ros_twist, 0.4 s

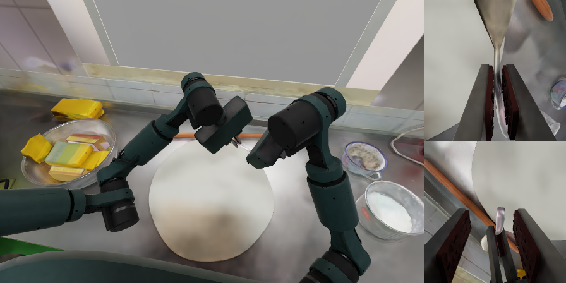R 523 -48 200, 38 22 -90, -85 47 -25, 30. L 564 15 161, 28 -35 -90, 63 -64 44, 5. Base. Head 10 50. Camera 158 12 648, 63 12 -77, 18 -98 -1

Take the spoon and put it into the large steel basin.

right_twist: {linear: {x: -0.042, y: -0.218, z: 0.038}, angular: {x: -0.01, y: 0.00, z: -0.03}}
right_gripper: {position: 0.030}
left_twist: {linear: {x: -0.019, y: 0.231, z: 0.009}, angular: {x: 0.25, y: 0.00, z: -0.26}}
left_gripper: {position: 0.000}
cmd_vel: {linear: {x: 0.000, y: 0.000}, angular: {z: -0.003}}
head: {pan: 0.00, tilt: 0.00}
